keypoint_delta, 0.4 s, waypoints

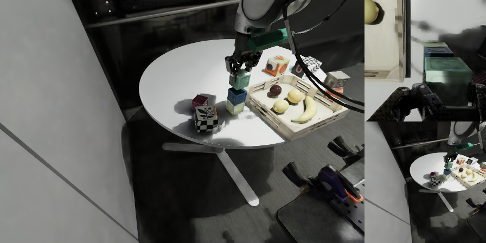R 188 363 578, 0 100 0, -91 0 -41, 48. Camera 527, -5 71 71, 100 7 0

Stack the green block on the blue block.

R503499502463500483535500516
